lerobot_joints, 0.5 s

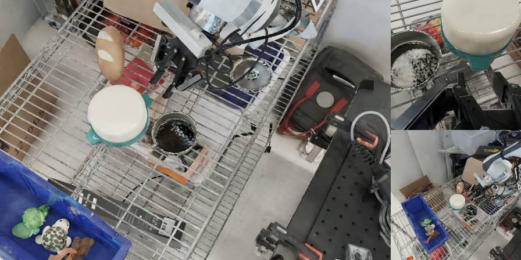R joints -18 58 9 -86 55 134 50, 709 6 38, 23 66 -71, 96 -29 4, 42. Camera 378 373 866, 23 -35 -91, -83 -55 0
{"j1.pos": -17.6, "j2.pos": 58.1, "j3.pos": 8.9, "j4.pos": -86.4, "j5.pos": 55.0, "j6.pos": 134.0, "j7.pos": 49.5, "grip.pos": 47}

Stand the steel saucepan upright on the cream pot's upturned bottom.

{"j1.pos": 1.2, "j2.pos": 31.9, "j3.pos": 1.0, "j4.pos": -121.1, "j5.pos": 34.6, "j6.pos": 158.6, "j7.pos": 40.8, "grip.pos": 47}
